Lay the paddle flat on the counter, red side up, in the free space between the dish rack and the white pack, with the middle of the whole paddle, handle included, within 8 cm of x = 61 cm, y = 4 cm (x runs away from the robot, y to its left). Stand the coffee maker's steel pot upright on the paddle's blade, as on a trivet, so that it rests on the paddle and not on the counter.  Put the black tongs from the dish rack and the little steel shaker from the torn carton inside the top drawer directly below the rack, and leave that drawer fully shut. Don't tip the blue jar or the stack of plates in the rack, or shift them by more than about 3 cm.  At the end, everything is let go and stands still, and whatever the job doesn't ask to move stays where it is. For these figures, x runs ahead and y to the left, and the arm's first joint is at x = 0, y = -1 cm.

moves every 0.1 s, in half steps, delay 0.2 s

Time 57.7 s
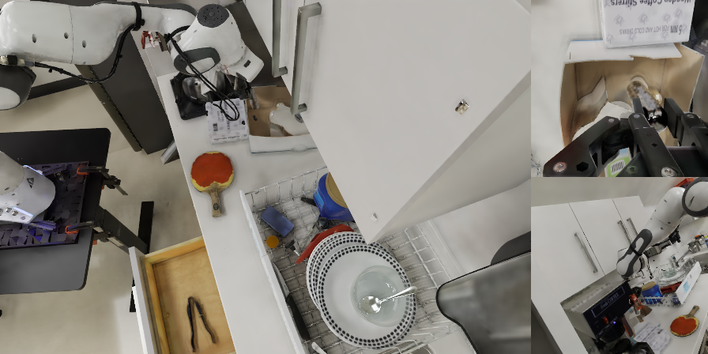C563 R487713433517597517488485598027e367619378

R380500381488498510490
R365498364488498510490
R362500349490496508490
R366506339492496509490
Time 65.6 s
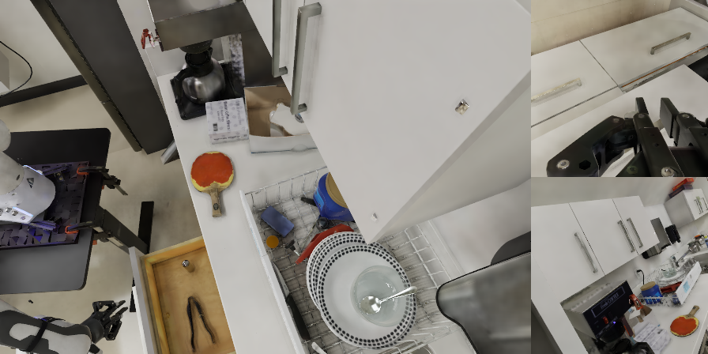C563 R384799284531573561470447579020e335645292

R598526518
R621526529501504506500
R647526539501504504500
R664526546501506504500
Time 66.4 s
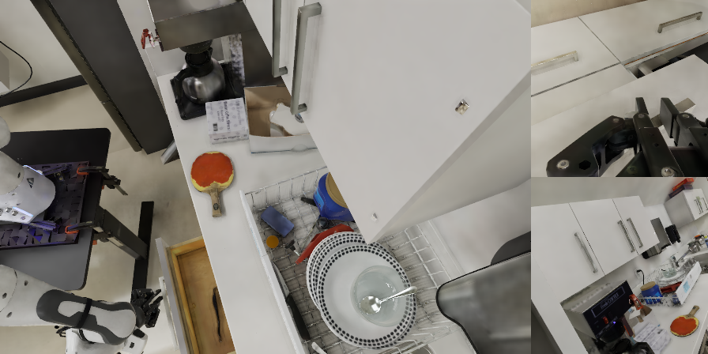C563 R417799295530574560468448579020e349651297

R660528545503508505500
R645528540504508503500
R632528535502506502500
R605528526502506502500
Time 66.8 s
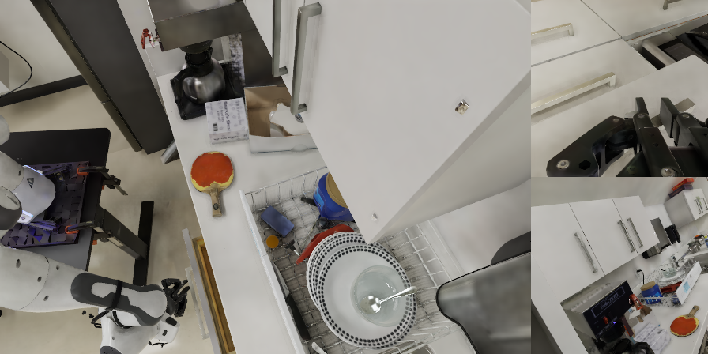C563 R435799302530574560468448579020e357655301

R582530517502506502500
R565530509501506504500
R556530507501506504500
R550530506501506504500
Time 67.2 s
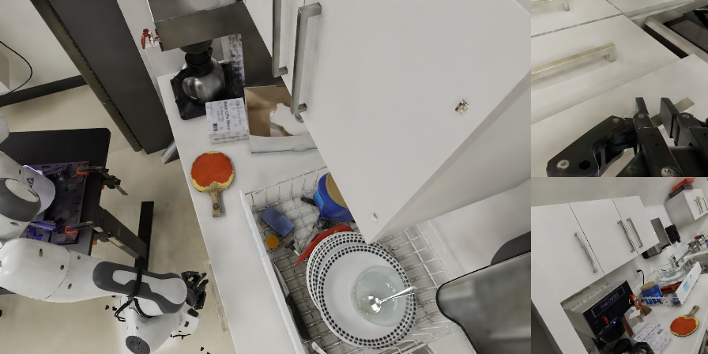C563 R449799307531573560468448579020e363660304

R549530508501504504500
R542528507501504504500
R532528503501504506500
R532528505501504504500
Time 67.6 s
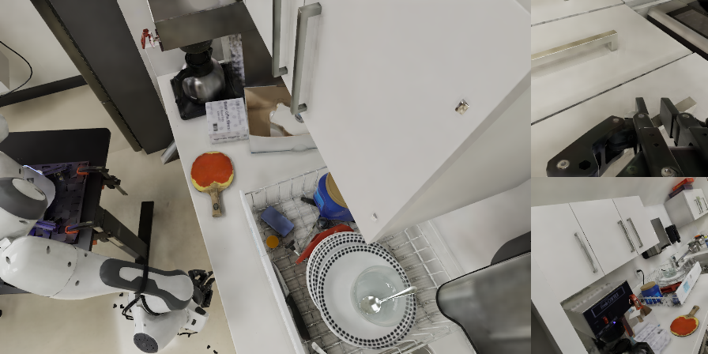C563 R453799308532573560468448580020e365662305

R532528505501504504500
R532528505
R532528505
R532526505
R532526505
R506520499
R482514496
R446492497502506511500
R406468499503510517500
R394422527507520534505
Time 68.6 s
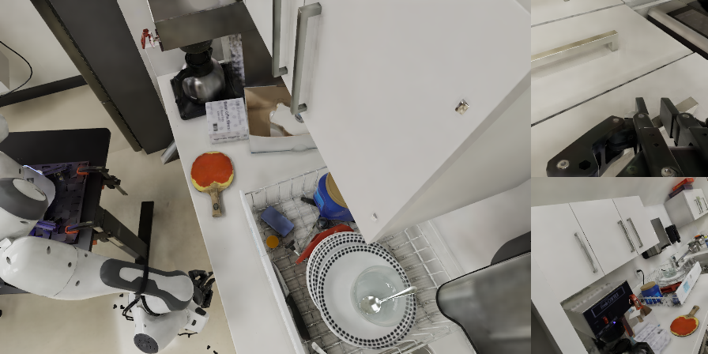C563 R453799307532573560469448579020e364660305

R399378555510528549505
R412344580512534562508
R417326595512536570505
R418320601511536574508
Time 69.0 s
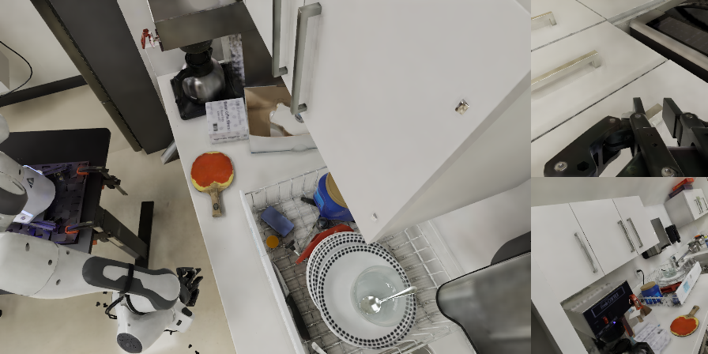C563 R443790310528574562483441579026e360649306

R416322599511538576500
R421332606509536575506
R425344613507534577500
R434368631504526578505
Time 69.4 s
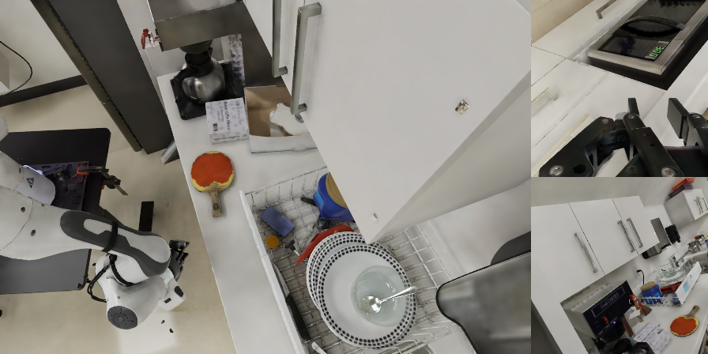C563 R434760327513575565521434572036e355623321

R445388646500518580500
R460420661496508577500
R475444670495500574500
R486466675494494570500
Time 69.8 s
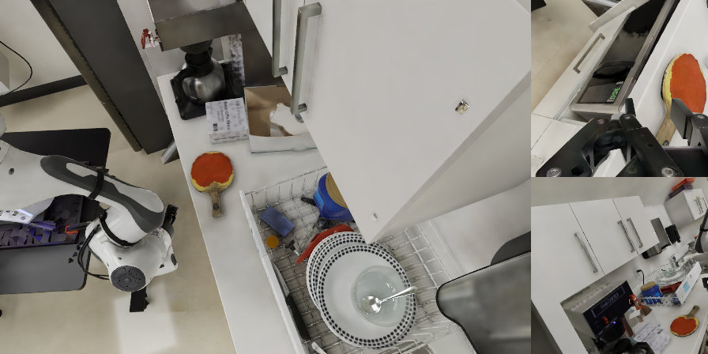C563 R429741347496573568548442566041e351611334

R497476673492492568500
R510482670492490566500
R518486667494490566500
R524492668494488568500
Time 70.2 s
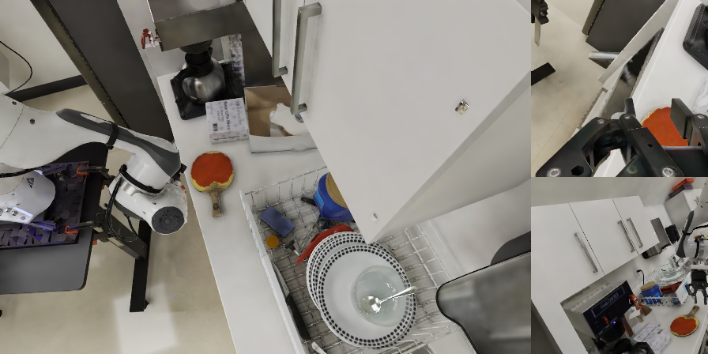C563 R425732381467567567562462568041e356611345

R527496667494488568500
R531500668492486568500
R532502670492486568500
R539508667493488562500
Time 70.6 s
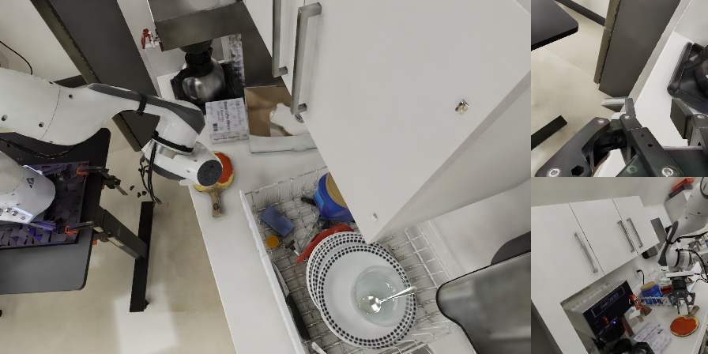C563 R425727410445552565567481572041e367620351

R545512667492488558500
R551524649493492545500
R557534637494496538500
R554540603495500525500
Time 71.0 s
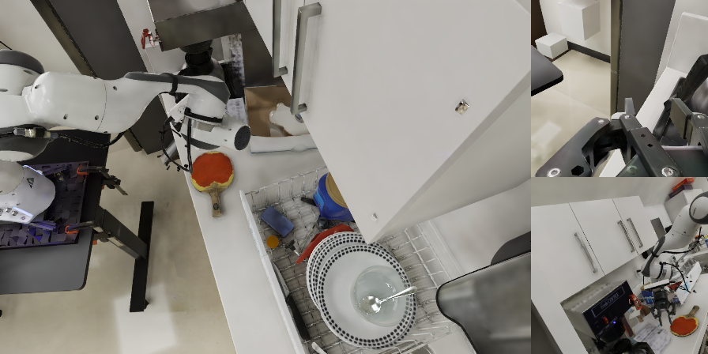C563 R426724433430539560564496577041e378633358

R551542578494500519500
R540536543493502515500
R529528518491502512500
R520522504492502511500
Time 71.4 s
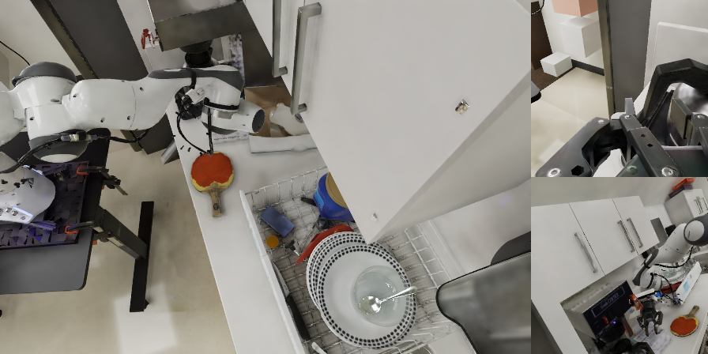C563 R432727451426531559563502578041e386650367

R513520499492500509500
R509520498492500509500
R506520499490500508500
R506522501491500506500
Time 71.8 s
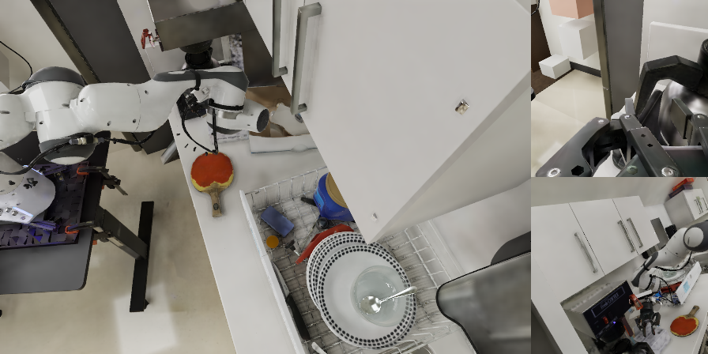C563 R434727452426531559563502578041e387654368

R508518500493500503500
R507508497
R507502495
R503496495
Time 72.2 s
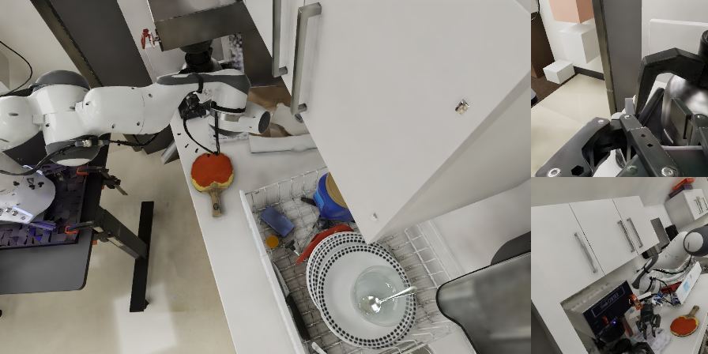C563 R434730452424529559563507577041e388658369

R501496494
R499500496
R496500497
R495500497
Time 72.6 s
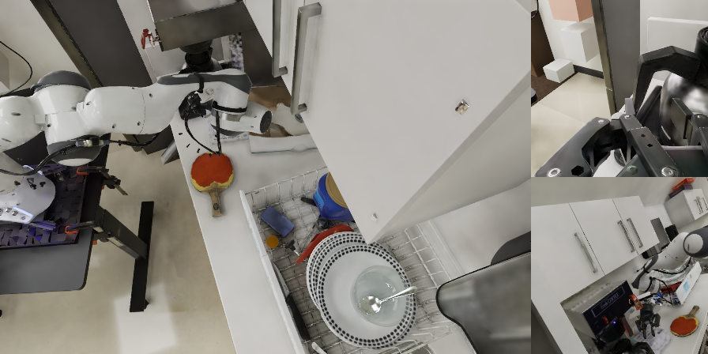C563 R435730452425530559563507577041e388658370

R495500497
R495500497
R495500497
R496500499
R496500499
R496498499
R479506514
R464514527
R450524543
R444528554
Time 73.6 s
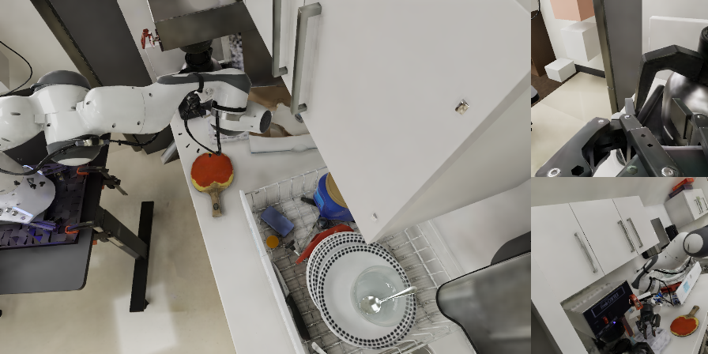C563 R433730452424530557562509578041e387657370

R449524551
R454516546
R464508535505504497500
R471504531507506497500
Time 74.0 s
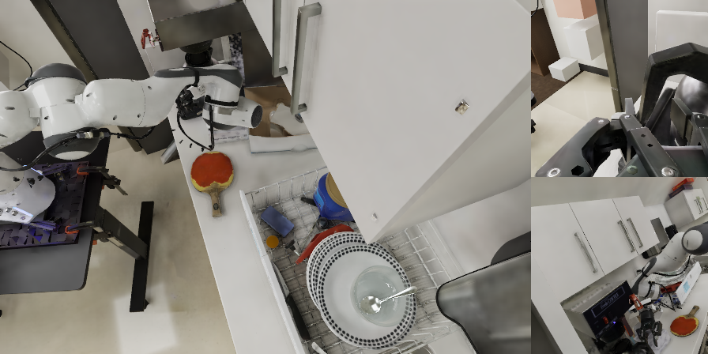C563 R425735458423531556561510579041e387654372

R478500528507506497491
R480498527506506499491
R489494524506508499494
R496494522506508499500
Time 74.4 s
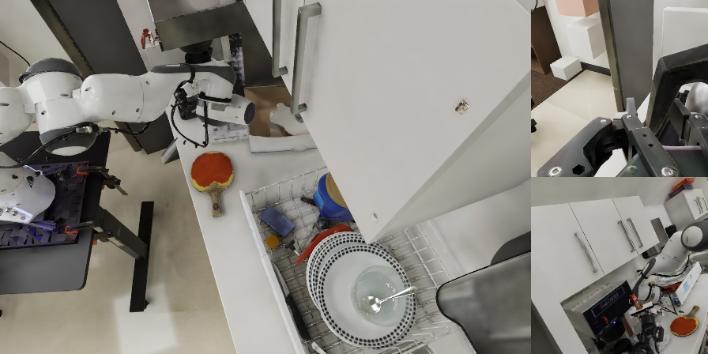C563 R420737461422531554560510580031e386651373

R500492518507508497500
R505492517507506497500
R505492515508506500500
R505492515508506500500
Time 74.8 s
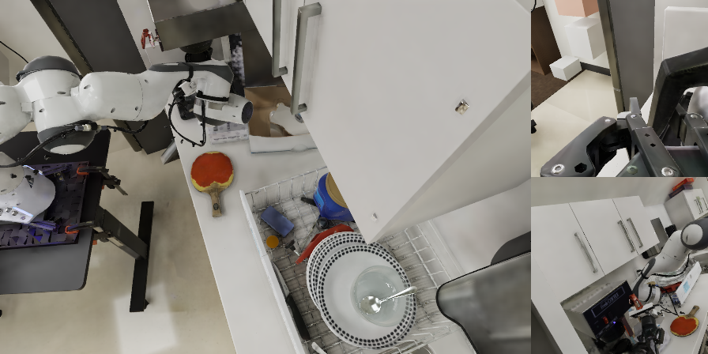C563 R419737462423532555560510579031e385650373

R505494513506506499468
R504496509504504499468
R503496505502502498472
R502496500502502500481
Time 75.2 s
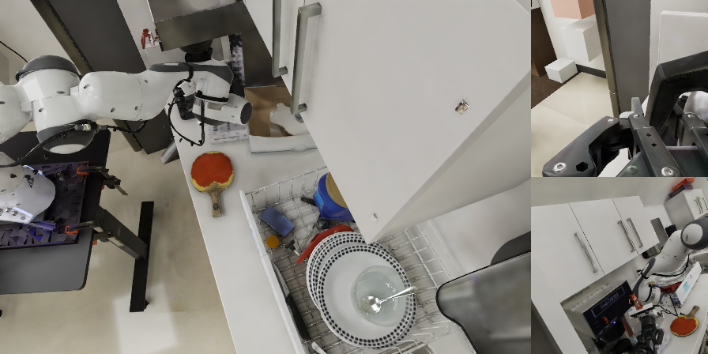C563 R419736463424531557562508578023e385650373

R504496501502502498481
R504496501502500498481
R504496501
R504496501
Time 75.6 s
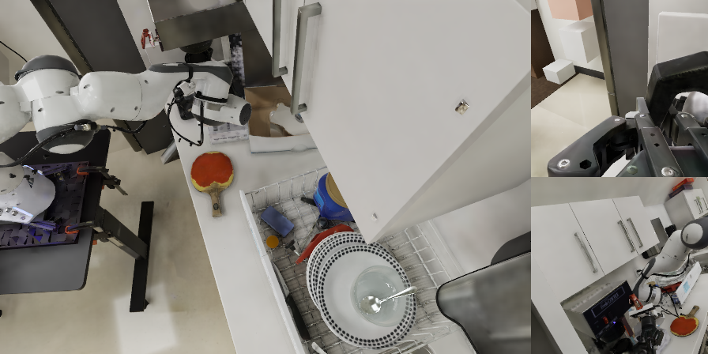C563 R419736463424530558562508578018e385649372

R504496501
R504496501
R500484500
R496470499
R493460496
R487448495
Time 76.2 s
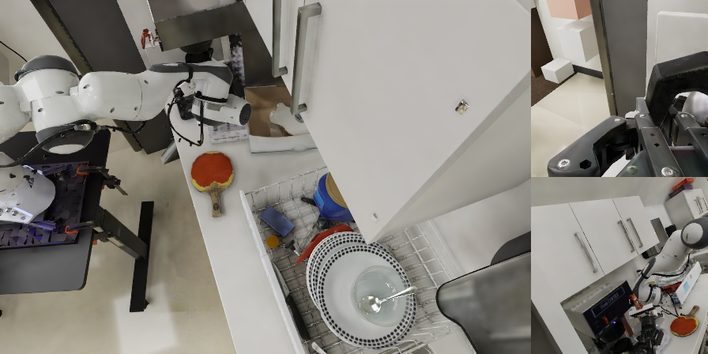C563 R419736464425531558563507577018e385649372

R484454497
R486462497
R486470499
R488476500
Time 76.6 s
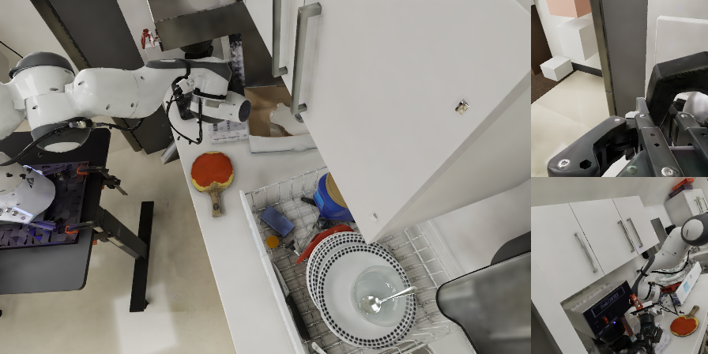C563 R419733463425532558563507578018e384646372

R490478500
R492478500
R494478501
R494480501
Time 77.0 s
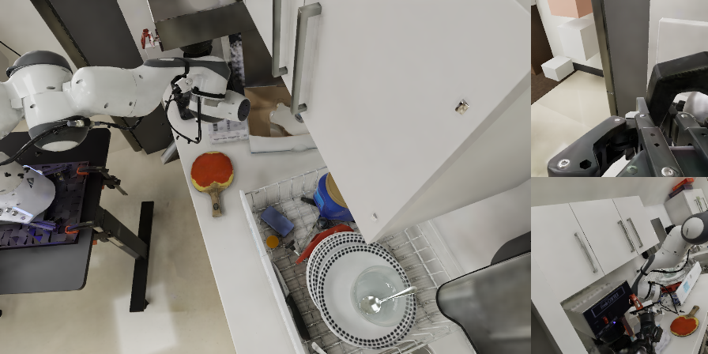C563 R419732463425532558563507578018e384645371

R496484499
R496490499
R498496500
hold
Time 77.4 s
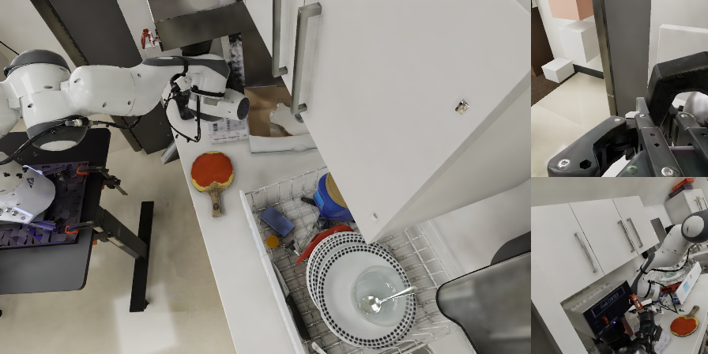C563 R418730463424531558562506578018e383644371

hold
hold
hold
hold
R479502492498502502490
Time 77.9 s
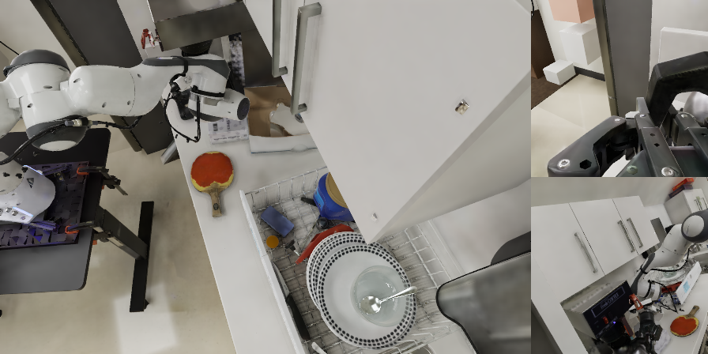C563 R418730463424530558562507578018e383644371

R459500481
R433498470498504500490
R416498460499506496490
R407496454500506492490
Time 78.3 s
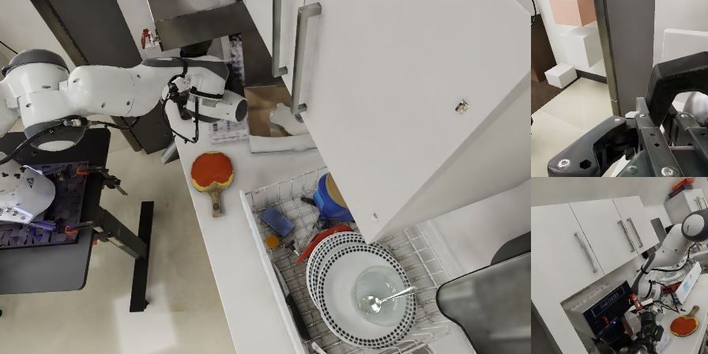C563 R414730461423528558562510578018e382641370

R400494451500506492490
R401492437500508490490
R405492425500508490490
R425490401500510488490
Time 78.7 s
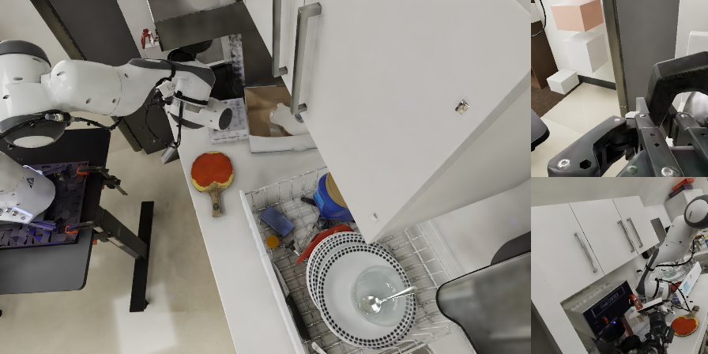C563 R401729455425527560564511576018e377631365

R444488384500512488490
R466486370500516488490
R481484363500518488490
R494484362500518488490
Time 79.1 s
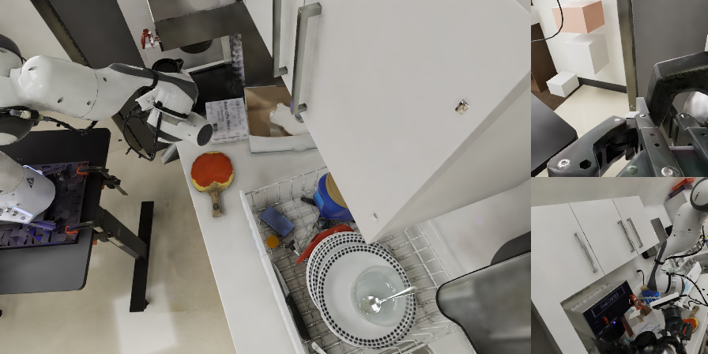C563 R392728440428527564568511572018e369621359

R500480363502516490490
R510478365502516490490
R516480364502514492490
R528486365502514492490
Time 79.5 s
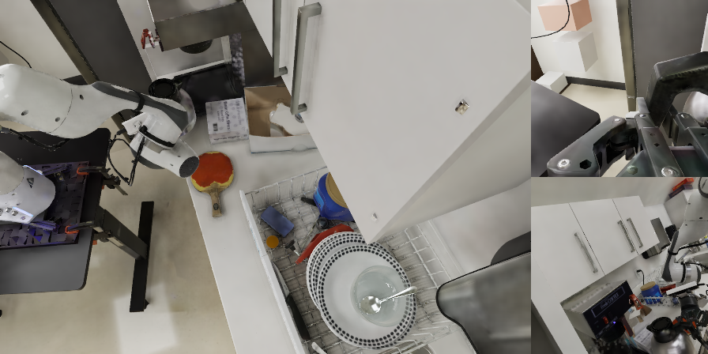C563 R392727422436528571576511564018e363615352

R534490364502514492490
R544494368500514492490
R552494370500514492490
R573496395498510491490
